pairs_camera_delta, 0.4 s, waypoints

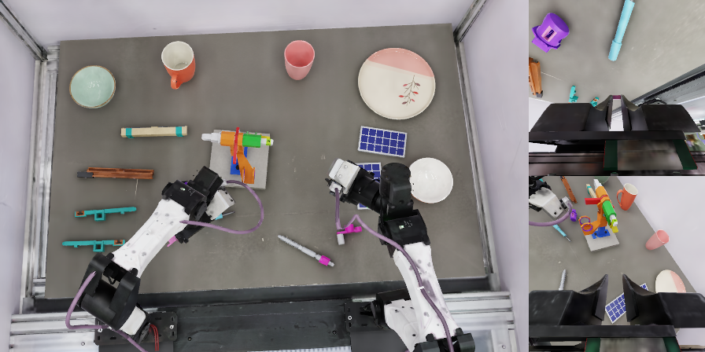R 154 -5 1273, -73 -42 54, 47 -88 -5, 27. L -208 139 1377, -10 28 96, 60 78 -16, 16. Camera 1441, 0 -26 -97

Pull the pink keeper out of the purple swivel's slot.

R: position x=+15 y=+27 z=-24 rotation rx=-11.2 ry=-0.7 rz=+8.8 grip=+1 | L: position x=-7 y=+40 z=+17 rotation rx=-7.1 ry=-5.0 rz=+5.5 grip=-16
